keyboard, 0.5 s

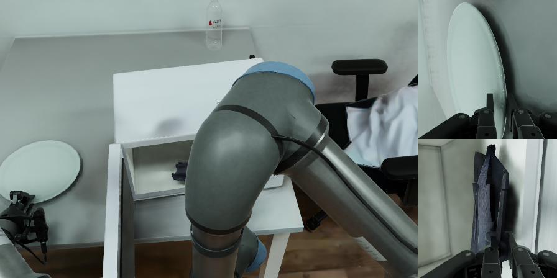R -38 890 685, -15 59 79, 10 80 -58, 11. L -499 941 647, -7 49 87, 4 87 -49, 15. Camera 961, 0 73 69, 100 0 0

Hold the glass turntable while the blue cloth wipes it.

R> d7 r30 s28 i1 x11 L> x15
